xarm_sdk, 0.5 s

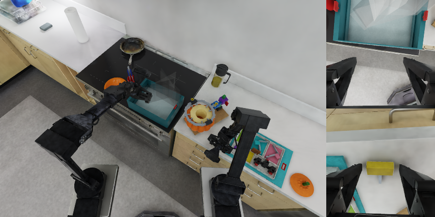R 286 -363 11, 20 -15 -97, 58 82 -1, 60. L 432 108 303, 43 -18 -88, -38 -93 0, 78. Camera -99 -23 1082, 51 2 -86, 5 -100 1
right.set_servo_cartesian([285.9, -363.4, 11.1, -179.7, 14.3, 144.7])
right.set_gripper_position(659)
left.set_servo_cartesian([431.9, 108.1, 303.4, 179.7, -27.9, -22.2])
left.set_gripper_position(848)

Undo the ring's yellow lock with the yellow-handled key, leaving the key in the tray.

right.set_servo_cartesian([286.2, -363.5, 11.1, -179.7, 14.3, 144.8])
right.set_gripper_position(35)
left.set_gripper_position(847)
